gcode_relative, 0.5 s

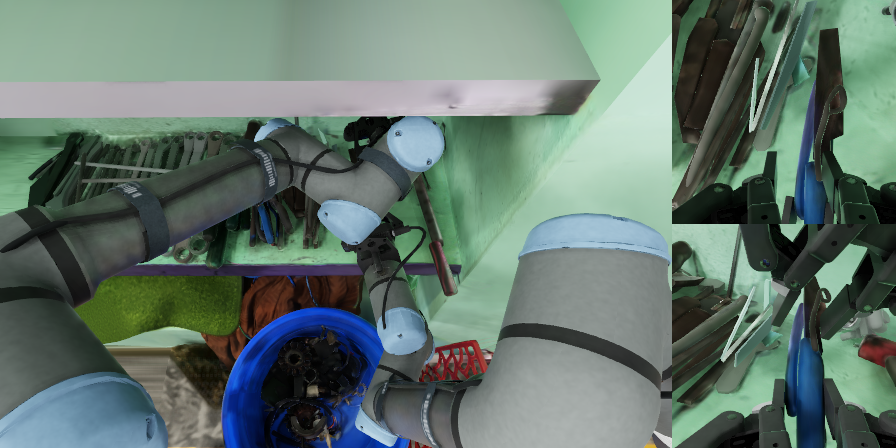R 568 -50 63, 94 18 -27, 26 -92 29, 28. L 599 -30 109, 39 21 -90, 37 -93 -6, 32. Camera 148 2 756, 48 1 -87, 4 -100 0

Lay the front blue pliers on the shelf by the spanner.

T1 G91 G1 X6.5 Y-1.9 Z-8.1 A1.1 B6.5 C-3.2 S0.4
T2 G91 G1 X11.6 Y25.6 Z-0.4 A0.1 B-3.1 C-1.9 S31.8
